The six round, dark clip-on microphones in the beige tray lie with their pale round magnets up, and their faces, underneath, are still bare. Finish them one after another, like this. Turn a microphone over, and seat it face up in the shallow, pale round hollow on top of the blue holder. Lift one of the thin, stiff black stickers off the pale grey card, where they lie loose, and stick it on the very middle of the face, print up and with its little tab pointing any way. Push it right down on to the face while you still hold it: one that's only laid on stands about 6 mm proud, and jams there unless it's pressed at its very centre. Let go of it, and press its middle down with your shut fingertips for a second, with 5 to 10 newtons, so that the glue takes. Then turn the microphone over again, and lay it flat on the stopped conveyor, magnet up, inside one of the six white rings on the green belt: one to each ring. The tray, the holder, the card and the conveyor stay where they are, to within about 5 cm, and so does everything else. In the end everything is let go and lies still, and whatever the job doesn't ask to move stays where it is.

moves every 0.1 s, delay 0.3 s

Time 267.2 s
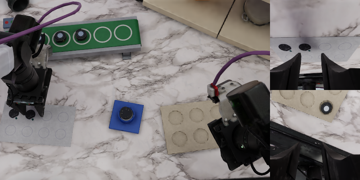C569 R552690290484595528587500549043 L437712318500600496600500491036

L494496504504502499500
L496495504503502499500
L496494504503502500500
L496493504503502500500
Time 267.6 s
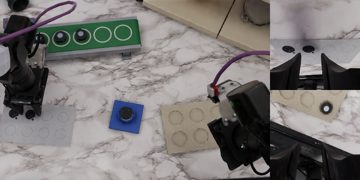C569 R552690290484595528587500549043 L435713319500600497600500492036

L496493504503502500500
L497493504503502499500
L498493504503501499500
L499495503
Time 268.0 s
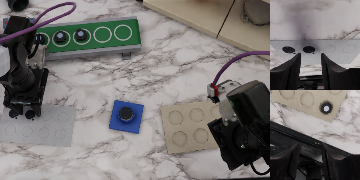C569 R552690290484595528587500549043 L435713319500600497600500491036

L500498502
hold
hold
hold
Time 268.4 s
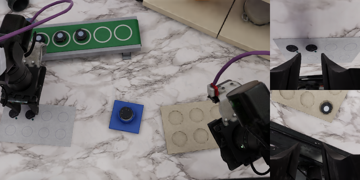C569 R552690290484595528587500549043 L434711319501600500600499490036

L501503500
L501506500
L501507500
L500509499
L500510498
L500510496
L500510495
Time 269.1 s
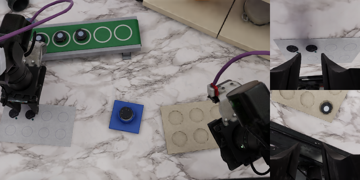C569 R552690290484595528587500549043 L434711320501600500599499490036

L500509495497500501500
L500508495497500501500
L500508495497500501500
L500508495497500500500
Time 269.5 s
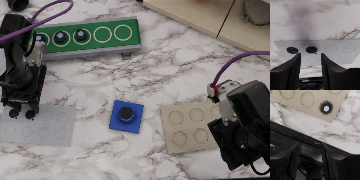C569 R552690290484595528587500549043 L434712320501600502599499490036

L500508495497500500500
L500507496
L500504498
hold
hold
